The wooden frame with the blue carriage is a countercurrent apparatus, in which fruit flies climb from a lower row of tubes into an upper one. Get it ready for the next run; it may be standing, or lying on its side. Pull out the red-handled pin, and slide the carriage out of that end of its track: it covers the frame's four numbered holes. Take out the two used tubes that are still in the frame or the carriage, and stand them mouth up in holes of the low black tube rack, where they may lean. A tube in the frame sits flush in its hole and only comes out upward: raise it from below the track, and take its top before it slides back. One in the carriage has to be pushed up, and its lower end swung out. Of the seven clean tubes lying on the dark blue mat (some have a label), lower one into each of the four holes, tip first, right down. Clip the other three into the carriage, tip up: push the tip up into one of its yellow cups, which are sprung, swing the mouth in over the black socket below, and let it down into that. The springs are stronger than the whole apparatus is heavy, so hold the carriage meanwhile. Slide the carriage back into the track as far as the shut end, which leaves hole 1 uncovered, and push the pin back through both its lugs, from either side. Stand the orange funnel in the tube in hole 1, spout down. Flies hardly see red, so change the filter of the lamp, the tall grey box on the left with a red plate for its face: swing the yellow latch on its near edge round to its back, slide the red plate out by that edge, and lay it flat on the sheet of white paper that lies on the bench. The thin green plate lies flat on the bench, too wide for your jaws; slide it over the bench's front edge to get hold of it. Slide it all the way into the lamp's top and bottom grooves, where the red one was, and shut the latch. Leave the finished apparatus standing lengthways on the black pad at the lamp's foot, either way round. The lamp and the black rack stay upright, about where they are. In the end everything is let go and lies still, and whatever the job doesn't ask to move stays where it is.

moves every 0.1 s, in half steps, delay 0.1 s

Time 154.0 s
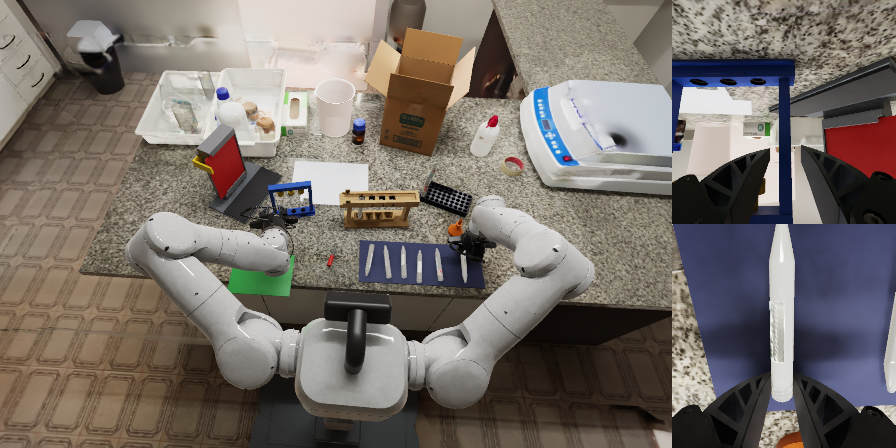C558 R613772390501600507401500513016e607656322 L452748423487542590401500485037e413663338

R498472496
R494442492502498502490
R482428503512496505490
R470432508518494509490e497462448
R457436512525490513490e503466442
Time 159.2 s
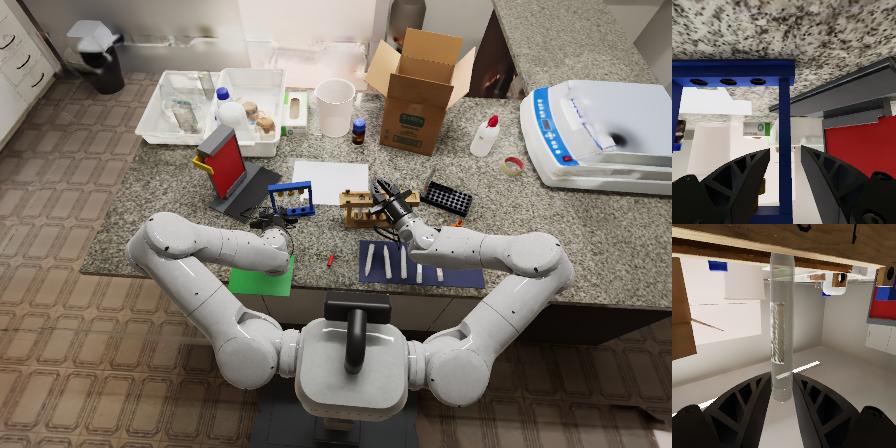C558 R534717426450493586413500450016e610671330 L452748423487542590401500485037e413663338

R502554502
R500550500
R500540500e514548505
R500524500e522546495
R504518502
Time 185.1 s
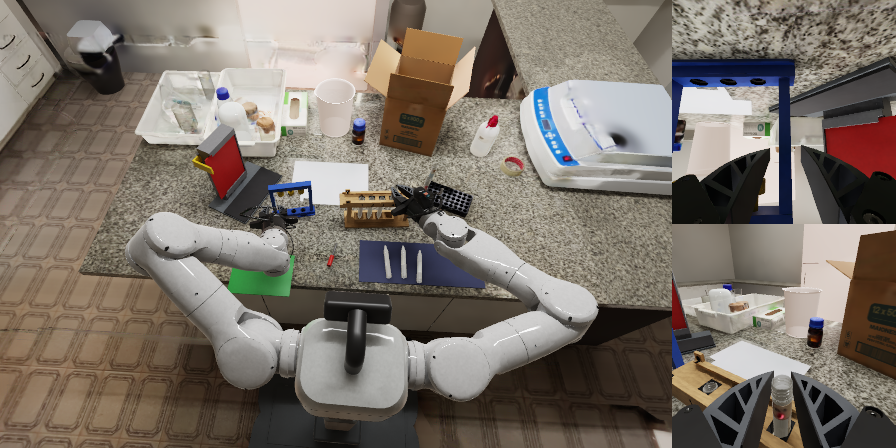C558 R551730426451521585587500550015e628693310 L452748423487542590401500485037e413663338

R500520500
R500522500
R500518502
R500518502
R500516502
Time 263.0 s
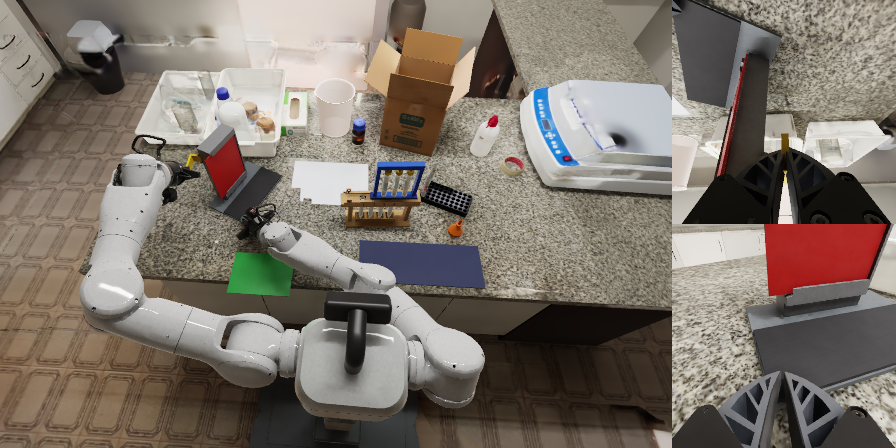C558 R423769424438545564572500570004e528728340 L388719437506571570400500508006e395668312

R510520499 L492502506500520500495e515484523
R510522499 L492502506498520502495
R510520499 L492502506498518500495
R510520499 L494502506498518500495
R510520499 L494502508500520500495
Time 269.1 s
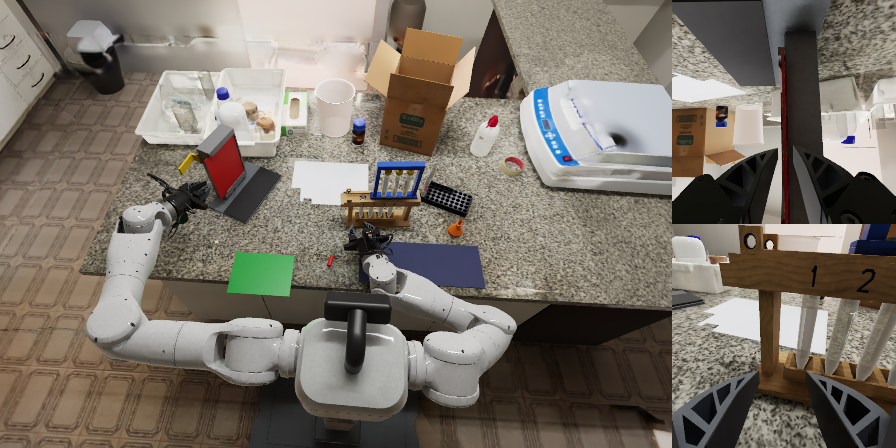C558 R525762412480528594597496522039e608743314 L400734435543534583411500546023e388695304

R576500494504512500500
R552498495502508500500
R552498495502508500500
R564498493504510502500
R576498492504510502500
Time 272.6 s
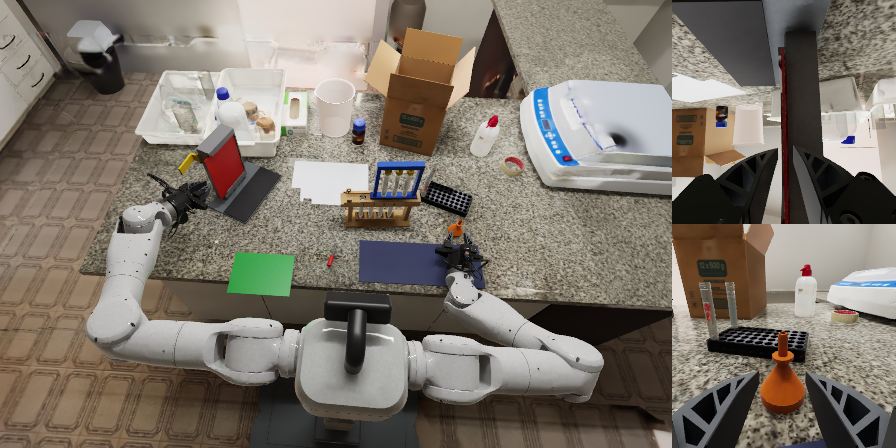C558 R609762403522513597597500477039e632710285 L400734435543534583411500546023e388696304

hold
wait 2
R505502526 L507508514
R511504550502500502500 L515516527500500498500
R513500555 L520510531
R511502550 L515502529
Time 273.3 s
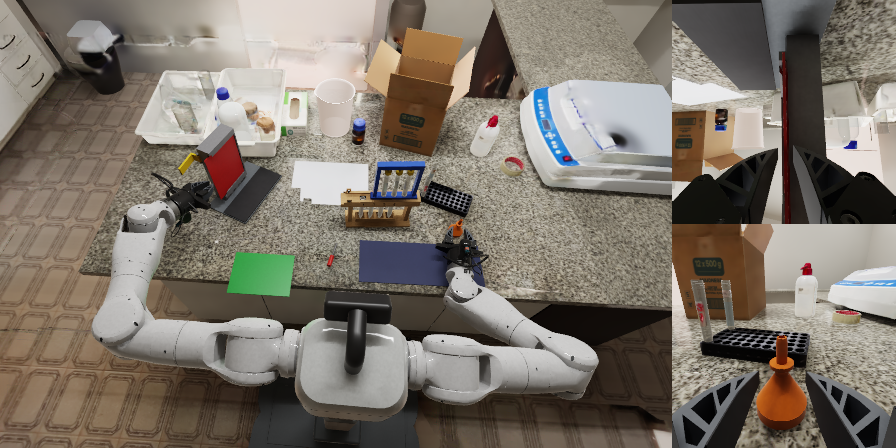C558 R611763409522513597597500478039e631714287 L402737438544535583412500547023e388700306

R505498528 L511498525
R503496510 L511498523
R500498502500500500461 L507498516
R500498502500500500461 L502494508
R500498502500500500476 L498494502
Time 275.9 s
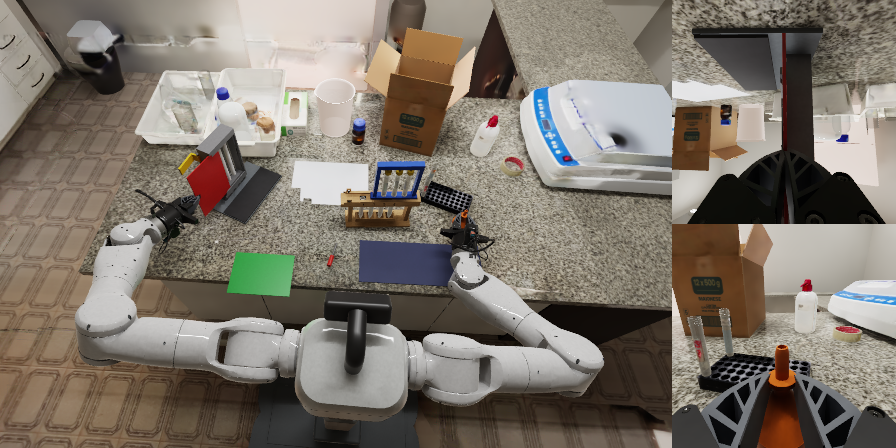C558 R612750414522513597597500477017e632710287 L394736423544531584411500546003e389681300

L480510461
L487506477
L489504483
L491500482
L491498482
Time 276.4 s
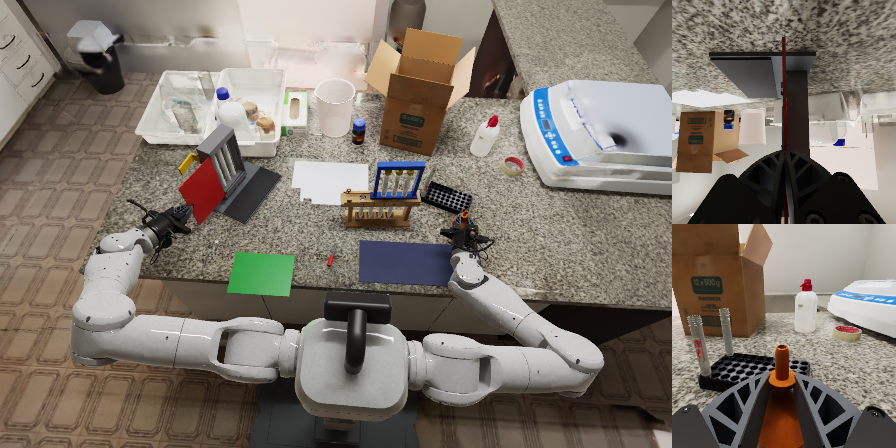C558 R612750414523513597597500477017e632710287 L390738416544534583411501546003e391675299

L493496486
L493496488
L494496490
L494496490
L496496490
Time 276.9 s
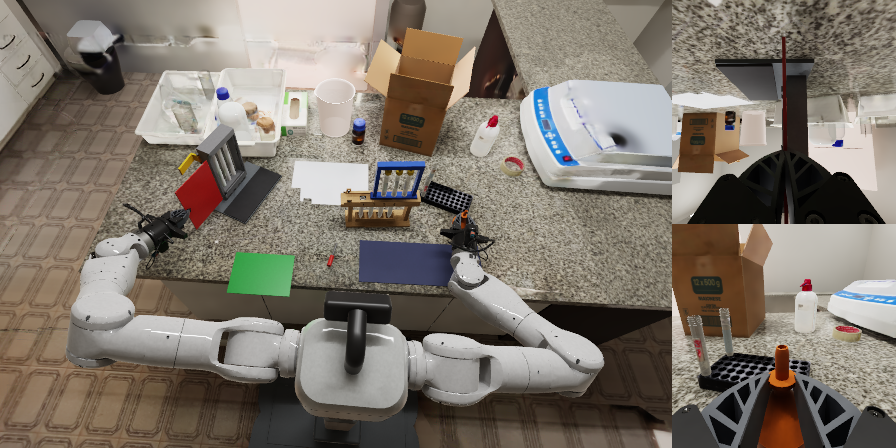C558 R612750414523513597597500477017e632710287 L388738412544534583411501546003e391673298

L496496492
L498496498
L500496500
L500496502e504492504
L500496502
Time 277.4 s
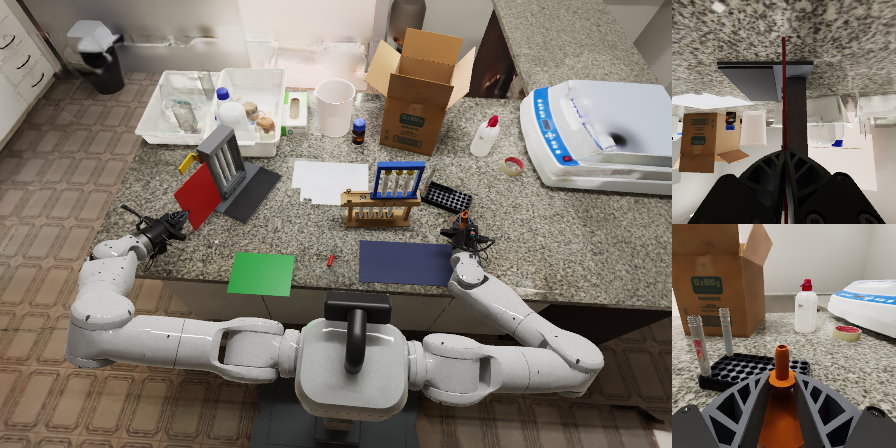C558 R612750414523513597597500477017e632710287 L387738411544534583411501546003e391672298

hold
hold
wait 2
L525490487494500492498
L551486471487500483498
L562484465485500481498
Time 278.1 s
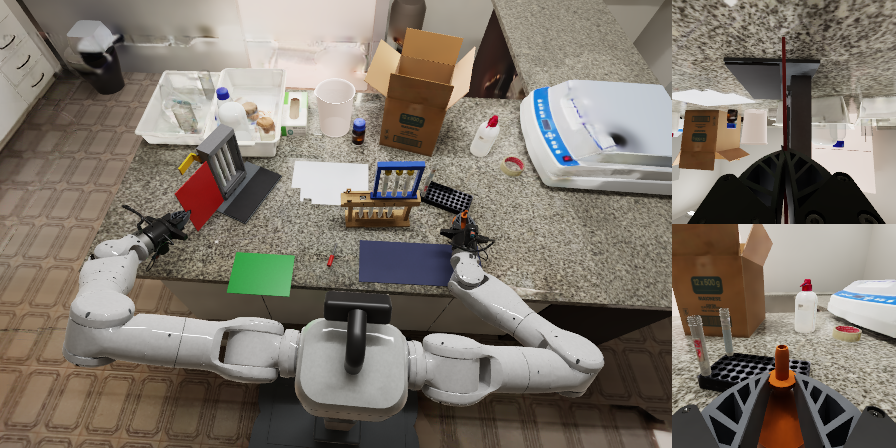C558 R612750414523513597597500477017e632710287 L391737409545534582411506546003e393669298

L565484479485498479498
L570482490483496477498e524456501
L558484497487496481498e520462507
L556492507483496485498
L561494521481494481498
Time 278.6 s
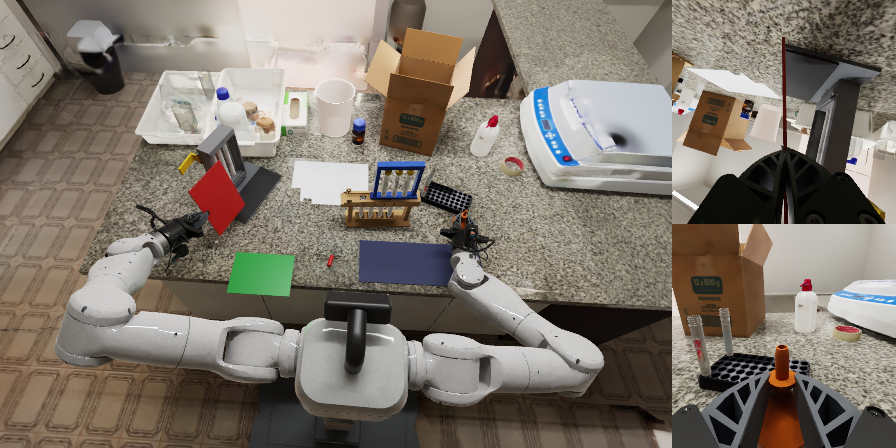C558 R612750414523513597597500477017e632710287 L407733406550537579414530541003e397659296

L559488523485494483498
L554490529485492483498
L556490537485492483498
L560490541485494483498e505496528
L562494539483492481498e506496532
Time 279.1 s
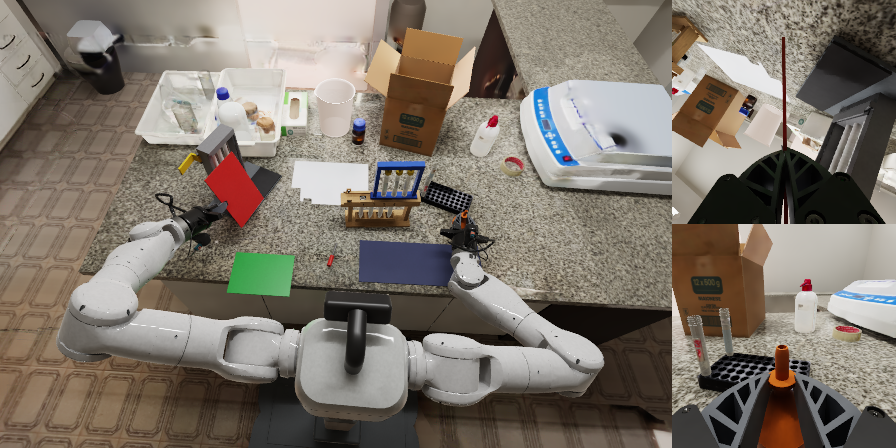C558 R612750414523513597597500477017e632710287 L421729414550540577418549528003e398658298

L562500537481492483498
L562500537483492483498
L562500537485492481498
L564504537485492479498
L562508535485492481498
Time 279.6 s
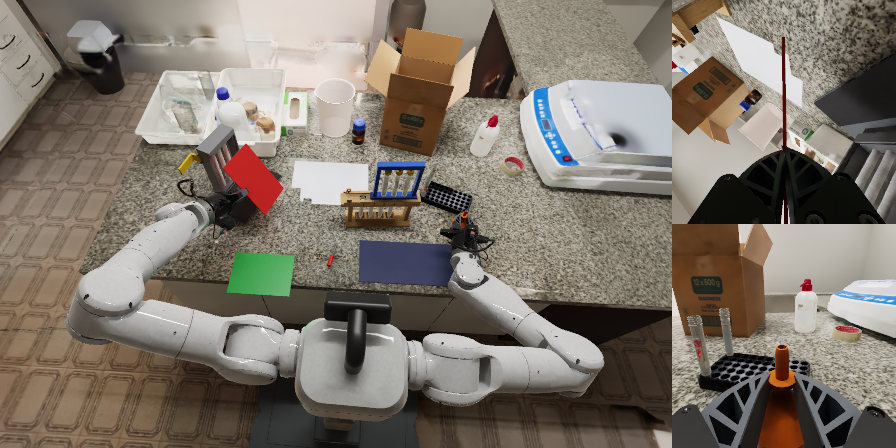C558 R612750414523513597597500477017e632710287 L436728425550543575426566513003e398660306

L562512535485492481498e504512544
L564514535485492481498e509510550
L562520533485490481498
L562522531485490481498
L564526529485492481498
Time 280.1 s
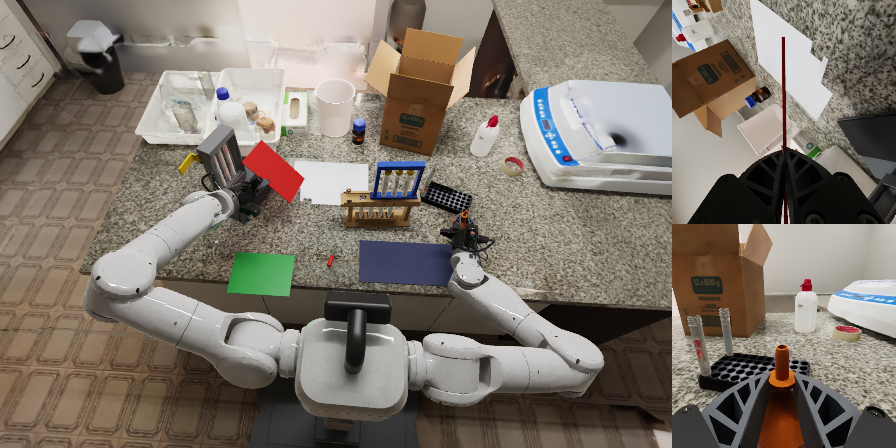C558 R612750414523513597597500477017e632710287 L452729434551542575439579497003e399664317

L564528531487492481498
L537524518492494490498
L539528514490494491498
L551526525489492485498
L565530527489492483498
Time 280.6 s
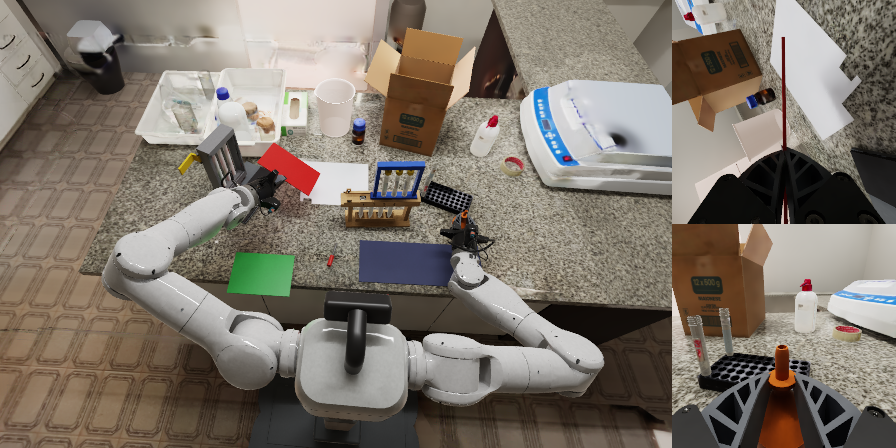C558 R612750414523513597597500477017e632710287 L465733441552541575452586486003e404665328

L543526516491494488498e514520535
L545526516491496488498e514522533
L551526525489490483498
L563532527489490481498
L545526516493494486498
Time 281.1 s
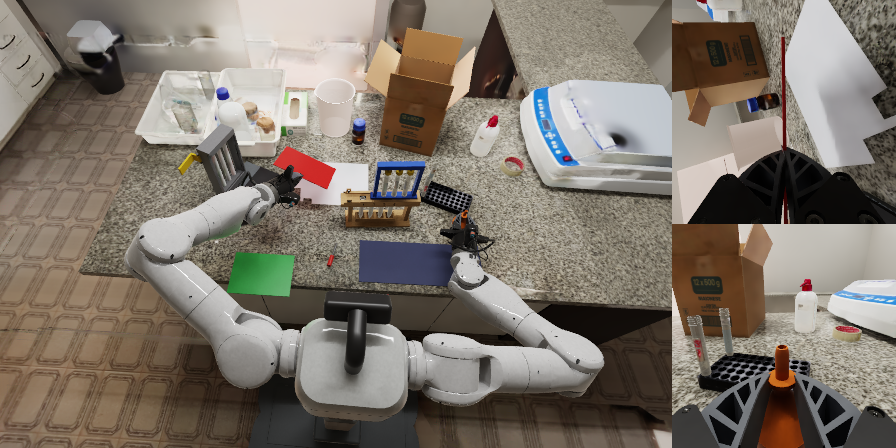C558 R612750414523513597597500477017e632710287 L478738448552540576467591475003e410669339

L545528516491494488498
L553528525489492483498
L567530527489492481498
L545526516493494488498
L539528512494496490498e515534523
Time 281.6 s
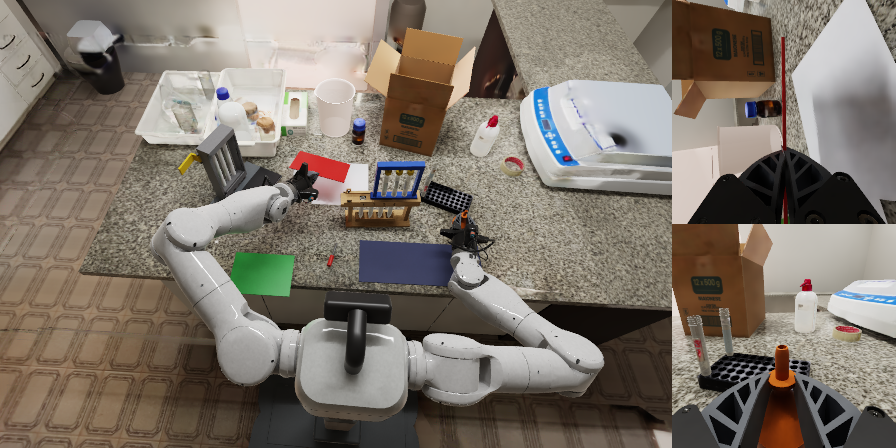C558 R612750414523513597597500477017e632710287 L491743454552538577482592466003e418674348

L533530516493494488498e515538523
L535532512493494488498
L528528509496496492498
L516514505
L506516502
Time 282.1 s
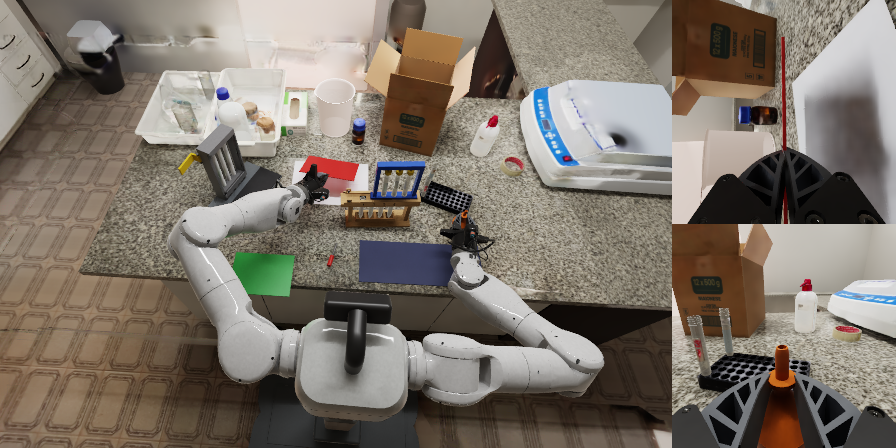C558 R612750414523513597597500477017e632710287 L498749458551537577491592462003e423681354

L502518500
L504522498
L502518500
L502516500
L502514500
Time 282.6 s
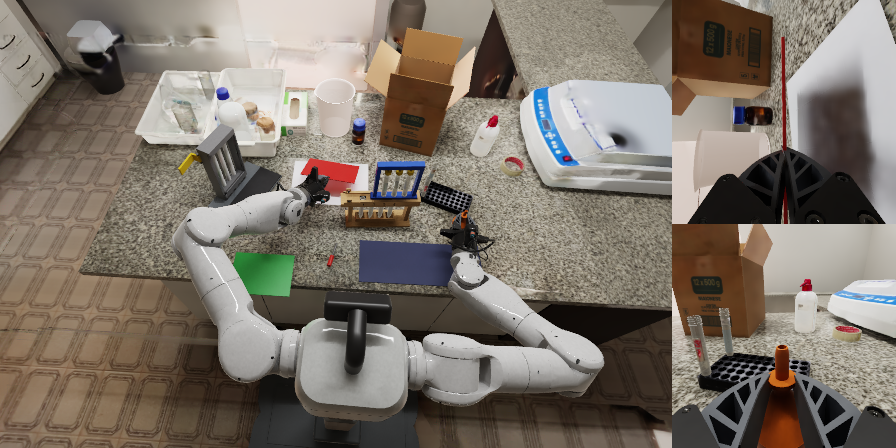C558 R612750414523513597597500477017e632710287 L499753458551537577492592462003e424683355

L502514498
L502514498498500498498
L502510498
L500506500
hold
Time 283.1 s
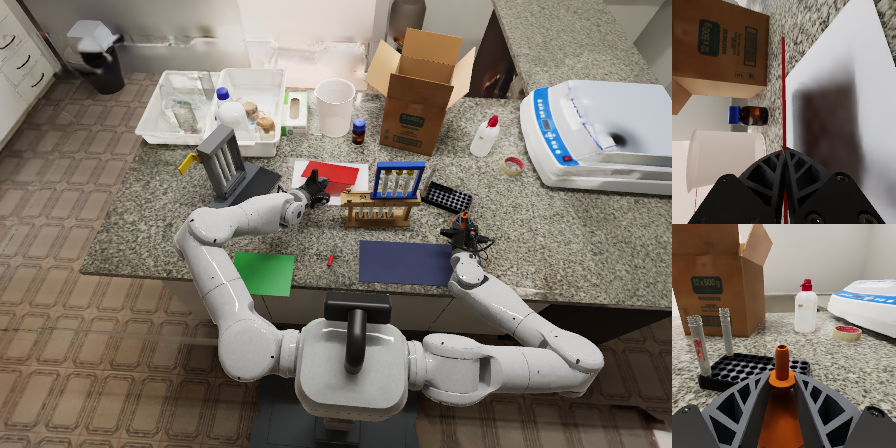C558 R612750414523513597597500477017e632710287 L499755458551537577492592461003e425684356

hold
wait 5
L500508500
L500516498
L500524498502500502498
L500526498
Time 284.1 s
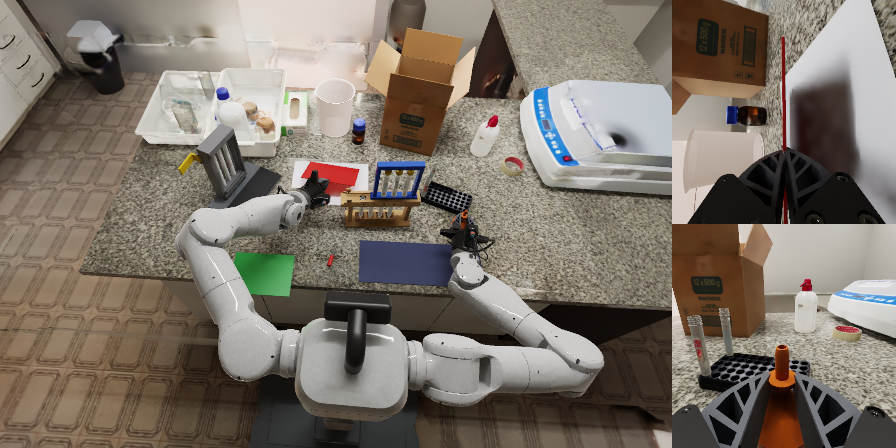C558 R612750414523513597597500477017e632710287 L499757458552537577493592461003e425685356

L498520498
L496510498
L496506498500500502540
L496506498500500500540
L496506498498500500540
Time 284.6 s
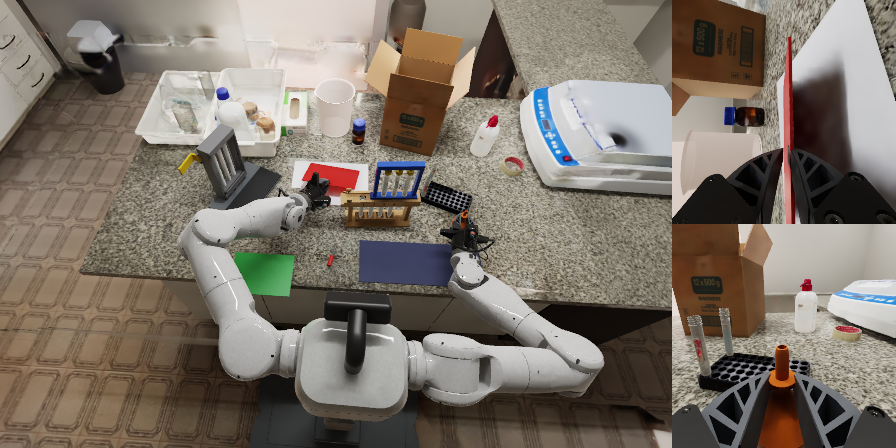C558 R612750414523513597597500477017e632710287 L499759458552536578492592462024e426687357

L496506498498500502536
L496504500500500502523
L498500500500500500509
hold
hold
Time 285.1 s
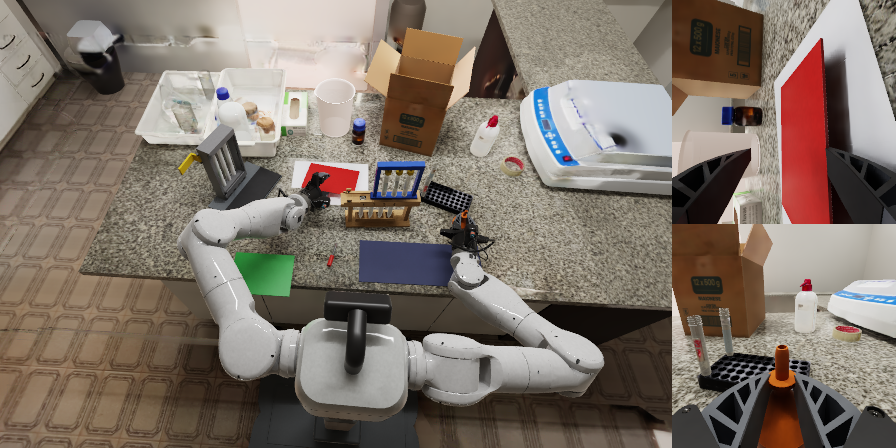C558 R612750414523513597597500477017e632710287 L499760458552537577492592462070e426687357

hold
hold
L500504494492500502500
L497508490482500505500
L497504488480500505500
L497502488482500503500
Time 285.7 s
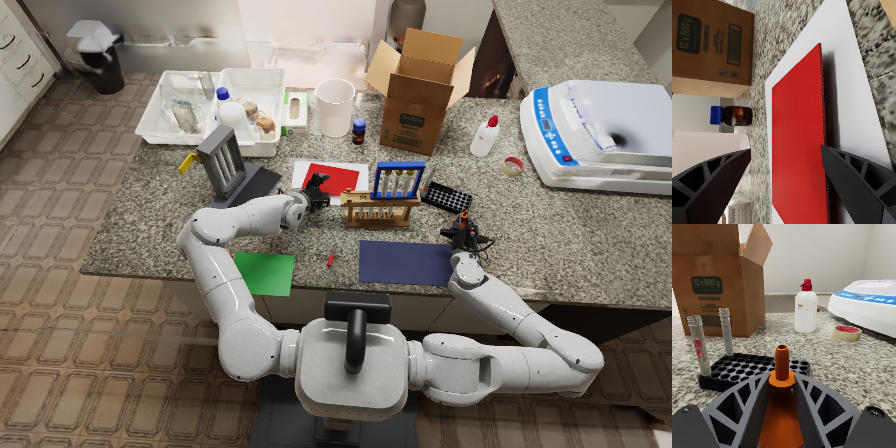C558 R612750414523513597597500477017e632710287 L498762456551544574490588454070e425685356

L497502482488500503500
L495500478494500502500
L495502480e481502489
L493502484e482506491
L497502484
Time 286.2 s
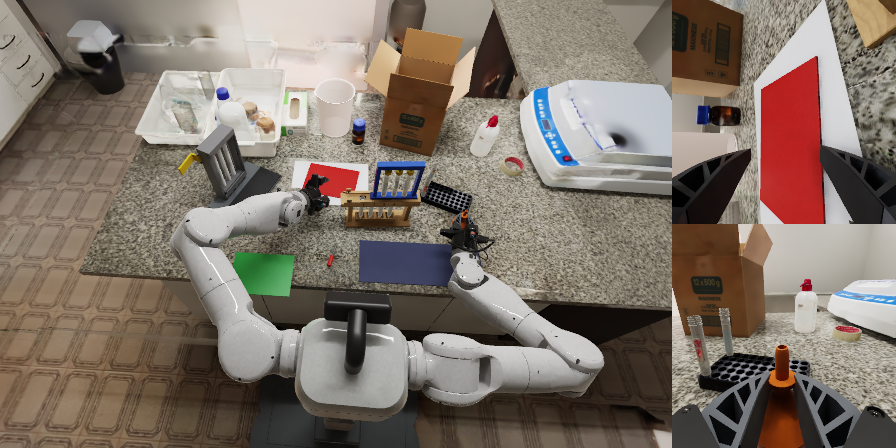C558 R612750414523513597597500477017e632710287 L497762452550551570488584448070e423683354

L497504484
L497500488
L497502488
L497502488
L498502492
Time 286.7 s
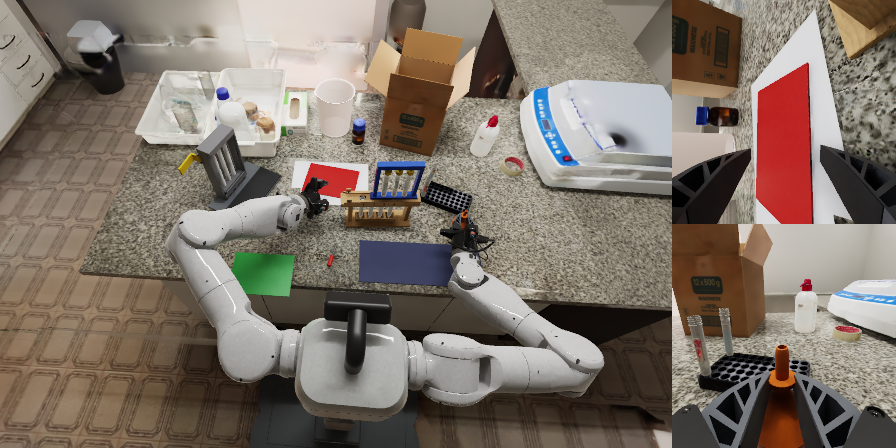C558 R612750414523513597597500477017e632710287 L497762448550551570489584447070e421683353

hold
hold
hold
hold
R482498499503494490490 L493478480500500498460
R466496498505488482490 L488454463502498496460
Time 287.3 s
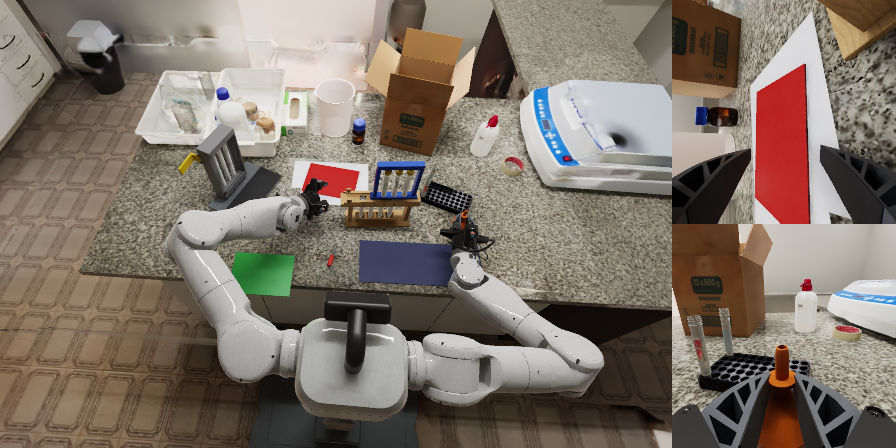C558 R611750414522511597598498478017e632710287 L497762447550551570489584447062e419682351

R460504494503488482490 L488444461504498496473
R462502494503488480490 L485458451508496494492
R460502494503486478490 L479472441511494489500
R462502496503486480490 L479484435509494488500e441528447
R462502496503486482490 L477488435511492487500e443538447
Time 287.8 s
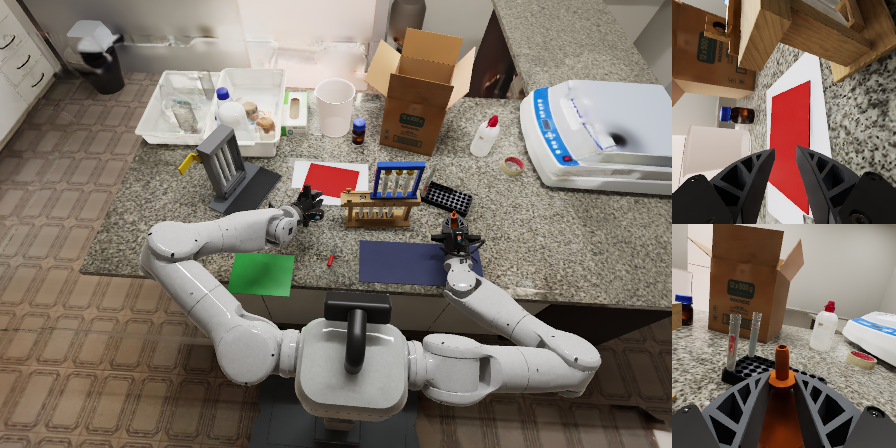C558 R602749413512504599597480489017e632712288 L493752434550543575495588453029e408680341

R460502496503486480490 L477494433511490485500
R460502494503488480490 L476502429511492485500
R474502497501492490490 L484504453505496490500
R476502497503492490490 L480506453504494492500
R468498496505488482490 L477496443512494491500
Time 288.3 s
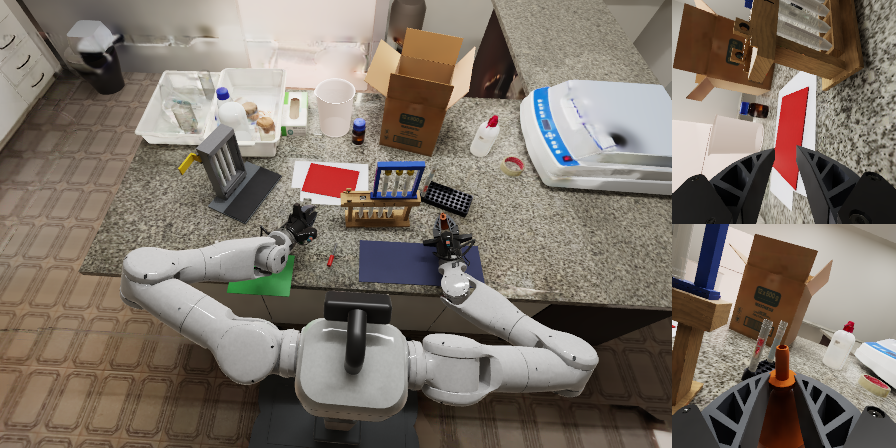C558 R593748412502499600594465498017e631713288 L487749420549529582508592463029e397688329

R464504496503488480490 L473502431509494490500
R476502497501492488490 L480504457504496492500e478530453
R474500497501492488490 L478504457504496494500e477530445
R466498498503488482490 L471498443510496494500
R462498496505486480490 L465500434508494494500
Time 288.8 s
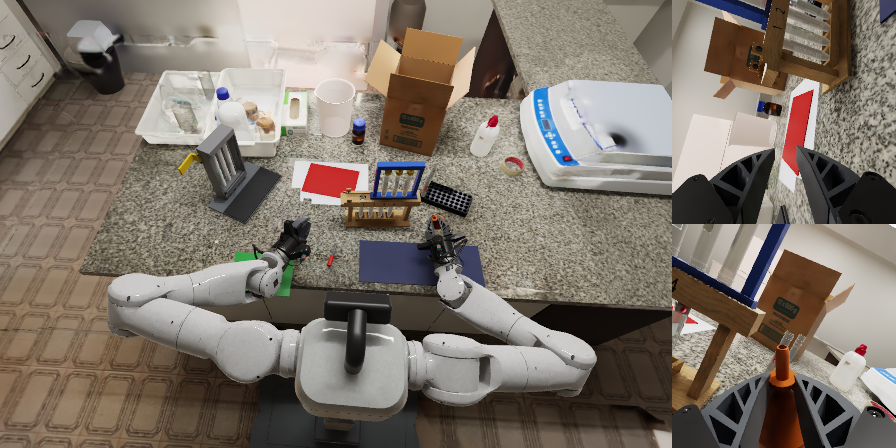C558 R586748411492496600587451505017e631714288 L482747406548518586515595472029e391695316

R476500497503492488490 L476502459504496496500
R476500497501492488490 L476500461504498498500
R468498498503488482490 L469496445508500498500
R464496496505488480490 L457500438506496496500
R476500497503492488490 L468504462
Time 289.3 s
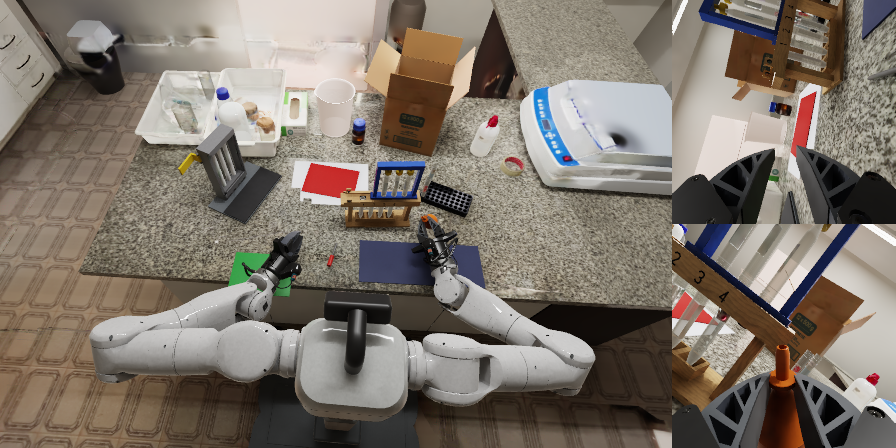C558 R578747410481495598577437511017e631714289 L475745393548509587518596480029e388701294

R476500497501492488490 L468500462502496500500
R470498496503490482490 L467492448506500502500e516482411
R466496494505490480490 L453498440506498502500e521468407
R478498497503494488490 L470506459
R478498495503494488490 L468506462502498502500
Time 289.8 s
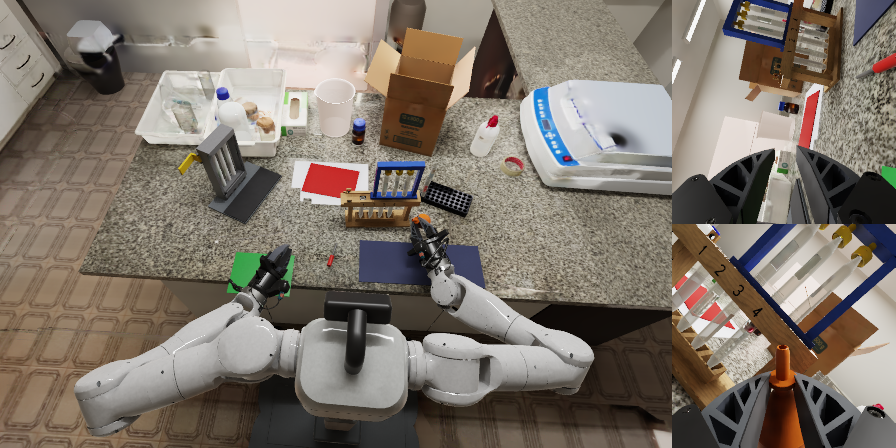C558 R571747409473495596566426515017e631715289 L467744380547504588518597486029e391699271

R474498493505492482490 L467492448506500502500
R468496492505490482490 L455498440506498502500
R480498495503494488490 L468502462
R482496495503496488490 L468504462502498502500
R478496493505494482490 L465494446506500502500
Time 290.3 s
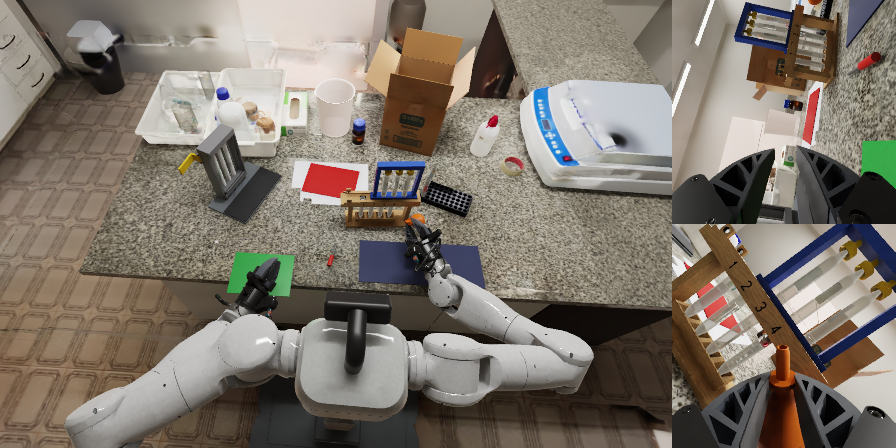C558 R566746407467495594555418515017e631715290 L461742370547500588518598490029e396693258

R471494489505492480490 L455500440506498504500e528446469
R484498493503496488490 L470504463e513462489
R484496491505496484490 L472516463500498504500
R477496487509496476490 L463518450504500506500
R479494489507496482490 L464522458502498504500
